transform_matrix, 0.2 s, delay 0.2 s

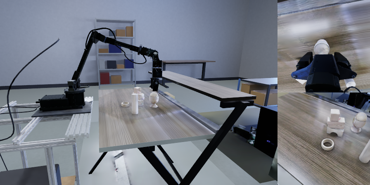R 389 -75 105, 1 -1 -100, -18 -98 1, 56. Camera 111 -864 283, 24 94 -24, 97 -24 0
matrix: 0.984 -0.180 0.010 0.389 -0.179 -0.984 -0.013 -0.075 0.012 0.011 -1.000 0.105; gripper: 0.056

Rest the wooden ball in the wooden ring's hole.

matrix: 0.985 -0.171 0.000 0.389 -0.171 -0.985 -0.012 -0.071 0.002 0.011 -1.000 0.103
